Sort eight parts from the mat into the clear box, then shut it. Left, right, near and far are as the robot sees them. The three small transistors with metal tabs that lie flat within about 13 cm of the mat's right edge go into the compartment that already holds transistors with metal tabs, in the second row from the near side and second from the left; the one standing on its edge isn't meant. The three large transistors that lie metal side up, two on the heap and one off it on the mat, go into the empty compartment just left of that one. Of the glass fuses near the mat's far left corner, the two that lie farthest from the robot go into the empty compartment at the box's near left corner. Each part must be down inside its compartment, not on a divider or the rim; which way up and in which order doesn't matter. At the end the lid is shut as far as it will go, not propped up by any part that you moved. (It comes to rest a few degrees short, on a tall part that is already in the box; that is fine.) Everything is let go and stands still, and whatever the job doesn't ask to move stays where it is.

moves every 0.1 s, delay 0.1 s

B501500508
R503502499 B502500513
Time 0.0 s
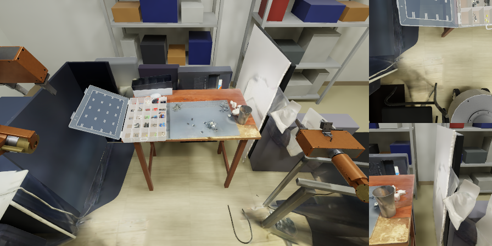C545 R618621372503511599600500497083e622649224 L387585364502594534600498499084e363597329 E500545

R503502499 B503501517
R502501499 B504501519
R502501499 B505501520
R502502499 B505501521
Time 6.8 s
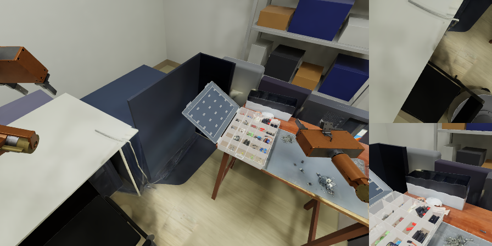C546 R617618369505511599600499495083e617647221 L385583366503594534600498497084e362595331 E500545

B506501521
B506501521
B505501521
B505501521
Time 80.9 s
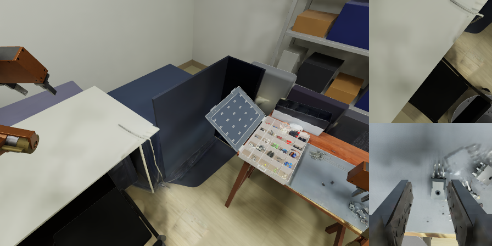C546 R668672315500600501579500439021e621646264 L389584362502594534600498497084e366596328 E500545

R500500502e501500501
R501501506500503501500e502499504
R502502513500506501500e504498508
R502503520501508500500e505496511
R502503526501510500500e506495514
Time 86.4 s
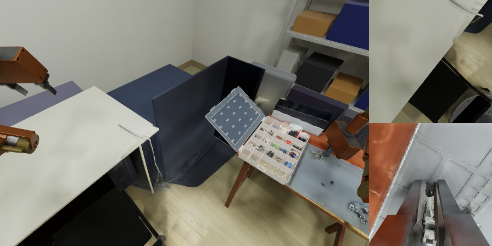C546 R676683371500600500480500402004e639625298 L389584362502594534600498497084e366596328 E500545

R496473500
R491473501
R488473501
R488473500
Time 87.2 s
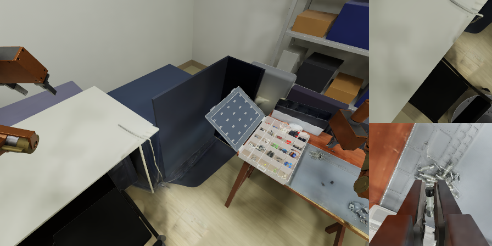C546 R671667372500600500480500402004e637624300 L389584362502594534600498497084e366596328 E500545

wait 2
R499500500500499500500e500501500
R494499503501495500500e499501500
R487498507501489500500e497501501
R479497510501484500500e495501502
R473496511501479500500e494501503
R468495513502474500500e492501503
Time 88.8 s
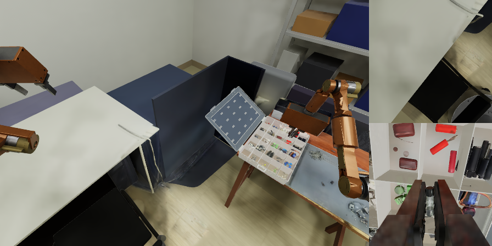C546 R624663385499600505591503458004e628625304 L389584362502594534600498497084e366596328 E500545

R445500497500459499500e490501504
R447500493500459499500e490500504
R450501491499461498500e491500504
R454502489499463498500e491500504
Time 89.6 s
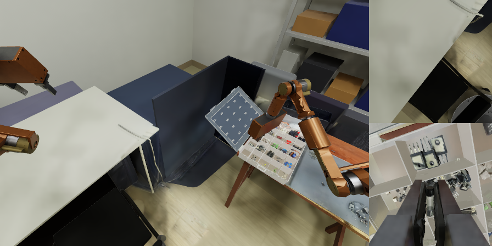C546 R587664378499600502582499557004e621625307 L389584362502594534600498497084e366596328 E500545

R480503490498482499500e496500502
R485502492499486499500e497500501
R491501495500492500500e499501500
R497501498e500501500
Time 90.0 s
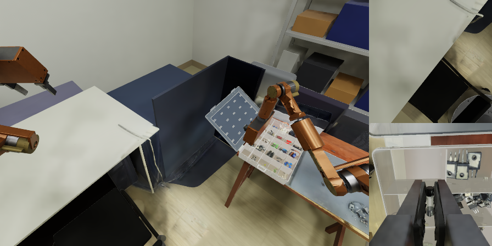C546 R579665374500600500566500575004e619625308 L389584362502594534600498497084e366596328 E500545

hold
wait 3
R498512498
R497524498500501500500
R498523498
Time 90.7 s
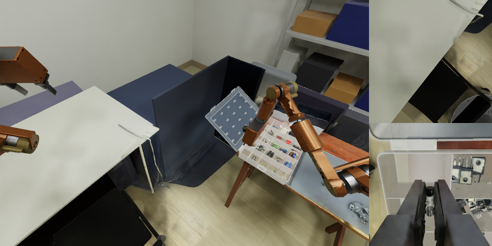C546 R578667374499600501565499576004e619626307 L389584362502594534600498497084e366596328 E500545

R499518499
R500516499
R500516499
R500514499e494505494
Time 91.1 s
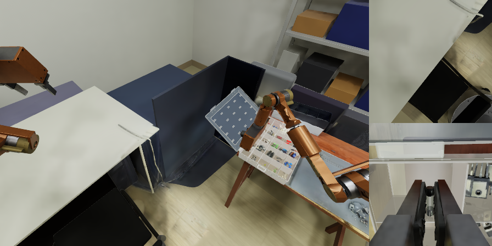C546 R578674374499600501566500575004e619628304 L389584362502594534600498497084e366596328 E500545

R500513499e493505495
R500511499
R500508500
R500504500499500500507
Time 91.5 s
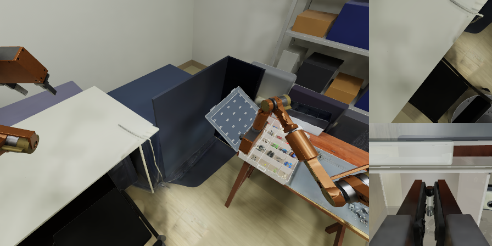C546 R578680374500600501566499575004e617630302 L389584362502594534600498497084e366596328 E500545

R500502500499500500507
hold
hold
hold
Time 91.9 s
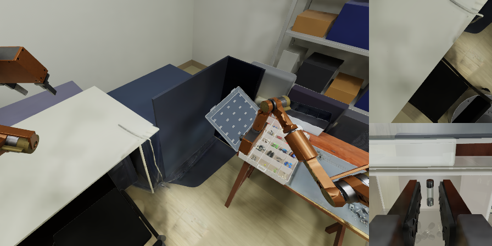C546 R578681373500600500566500575010e617629303 L389584362502594534600498497084e366596328 E500545

hold
R500480500
R500460500
R513455501501500500509
R528459501501500500509
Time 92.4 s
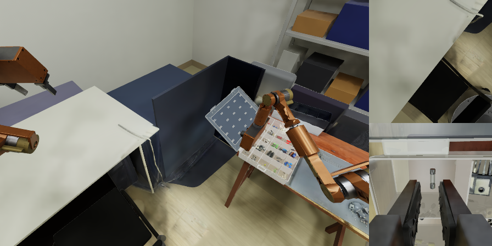C546 R579668373500600500565500576017e618627305 L389584362502594534600498497084e366596328 E500545

R520477501
R506494501e499499501
Re495502500
hold
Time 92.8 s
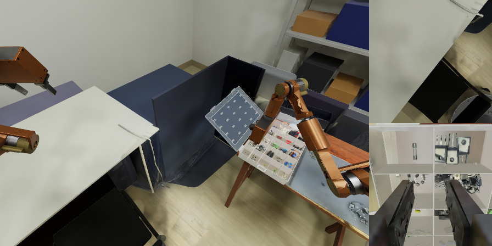C546 R585662374500600501566499575019e621625306 L389584362502594534600498497084e366596328 E500545

hold
hold
R502499503e499500501
R508496510502503500500e498499501
R516492519504507501500e497499501
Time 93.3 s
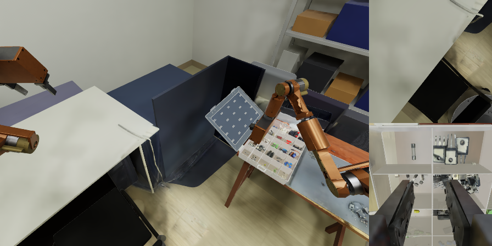C546 R586661374500600501566499575019e621625307 L389584362502594534600498497084e366596328 E500545

R526488526506510502500e496498502
R536486531507513502500e496498502
R546487532507515502500e495497503
R556489530506517502500e495496504
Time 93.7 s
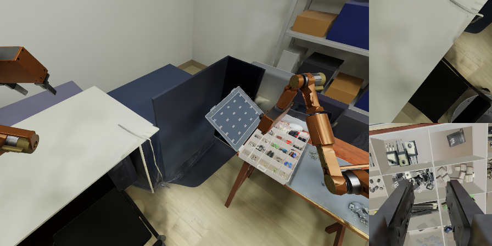C546 R601655388499599512579494561019e619624308 L389584362502594534600498497084e366596328 E500545

R564493524504518502500e496495504
R570498516503519501500e496495504
R574505506501519501500e497496503
R573513496499518501500e498496503
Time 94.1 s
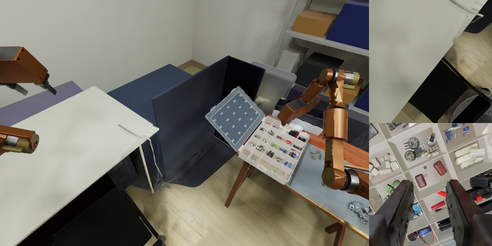C546 R627653395501599517591493540019e618622309 L389584362502594534600498497084e366596328 E500545

R570520486497517501500e498496503
R563525478495516501500e499496503
R555528473493514502500e500496503
R546529470493512502500e501497502
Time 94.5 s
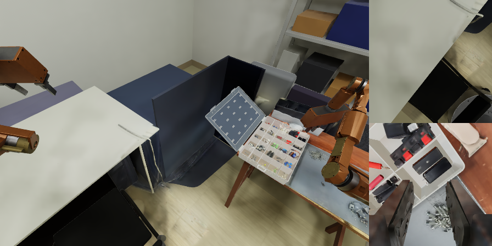C546 R656661388503599512598495517019e617621310 L389584362502594534600498497084e366596328 E500545

R536528470493509502500e500499501
R526525472494507502500e500499501
R517519479496505502500e500500500
R509512487497503501500e500500500
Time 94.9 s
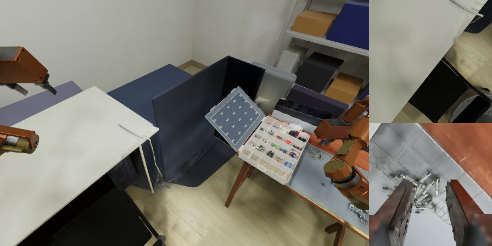C546 R670672376501600503600499505019e617620311 L389584362502594534600498497084e366596328 E500545

R504505495e500500500
hold
hold
hold
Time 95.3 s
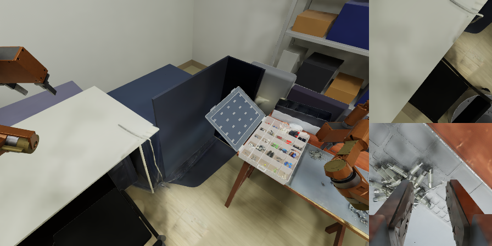C546 R671674374500600501600500503019e618620311 L389584362502594534600498497084e366596328 E500545

hold
R501505498
R502509496
R503510496
R502508497
R502506497e507506493
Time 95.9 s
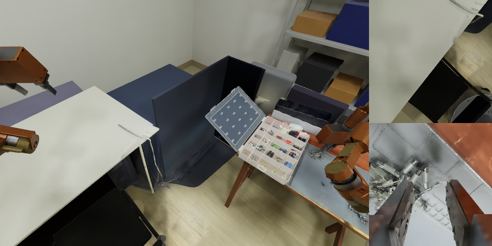C546 R672677373500600501600500503019e618621309 L389584362502594534600498497084e366596328 E500545

R502506498e508506492
R503506497
R502505498
R501505498
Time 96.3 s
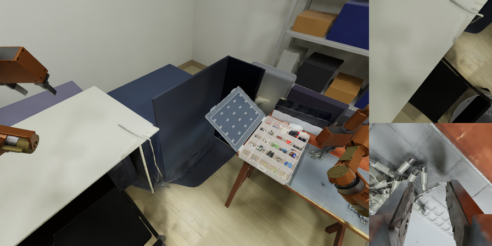C546 R672679372500600501600500503019e620622308 L389584362502594534600498497084e366596328 E500545

R501504498
R500502499
hold
hold
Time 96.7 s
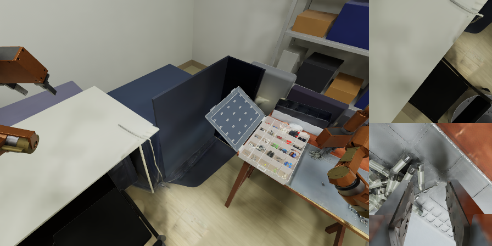C546 R673680372500600501600500503019e620623307 L389584362502594534600498497084e366596328 E500545

hold
R503504500500499500500
R506506500
R505506500
R503505500
R502504500
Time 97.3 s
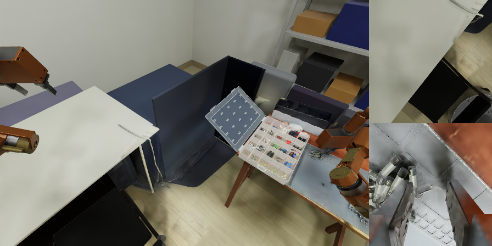C546 R674682372500600501600500504019e622623307 L389584362502594534600498497084e366596328 E500545

R502503500
R504502502
R507501504e512498499
R510501504e514498499
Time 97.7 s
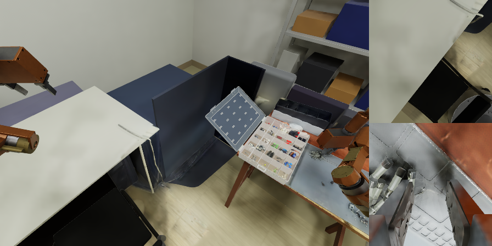C546 R676682373500600501600500504019e623622307 L389584362502594534600498497084e366596328 E500545

R509501503
R509501502
R508501500
R504496500
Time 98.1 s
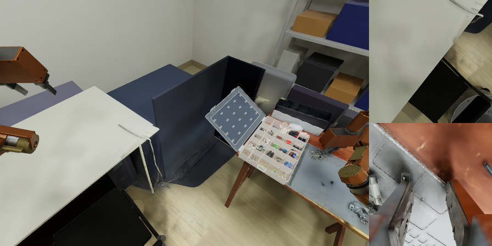C546 R680683374500600501600500504019e628621307 L389584362502594534600498497084e366596328 E500545

R501493500
R497494501
R495496502
R494497503
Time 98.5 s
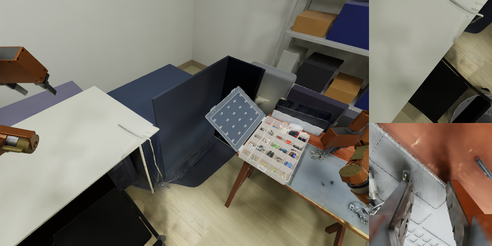C546 R679681374500600501600500504019e628620308 L389584362502594534600498497084e366596328 E500545

R496498503e503502498
R496499501e503503496
R495499500
R495501499
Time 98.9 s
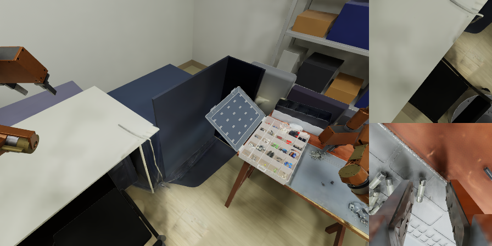C546 R678680375500600501600500504019e628621307 L389584362502594534600498497084e366596328 E500545

R495501500
R497501500
hold
hold
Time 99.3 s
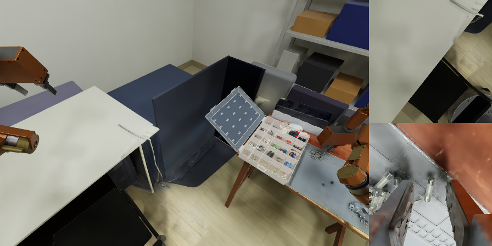C546 R676680375500600501600500504019e627621307 L389584362502594534600498497084e366596328 E500545

hold
R500503499500505500500
R500505498500510500500
R500506497500511500500
R500506497500512500500
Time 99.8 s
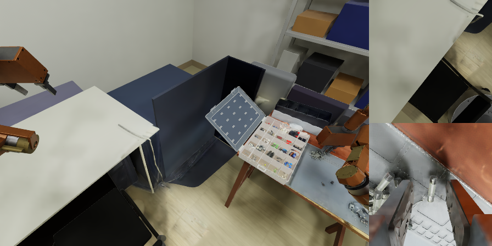C546 R676681374500600501600500494019e626622307 L389584362502594534600498497084e366596328 E500545

R500506499500507500500
R500506500
R500505500
R500504499
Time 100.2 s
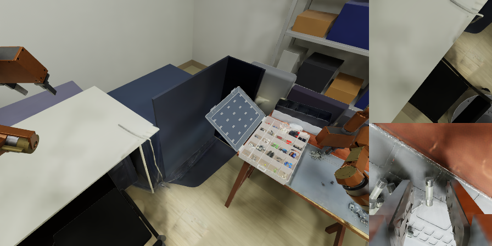C546 R676683374500600501599500486019e625622307 L389584362502594534600498497084e366596328 E500545

R500502499500500500486e505502497
R500501500500500500486e505502497
hold
hold
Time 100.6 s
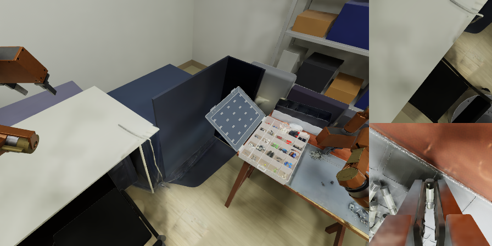C546 R677684374501600502599499486004e626622306 L389584362502594534600498497084e366596328 E500545

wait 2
R499490500
R499479500
R495473500
R491472500
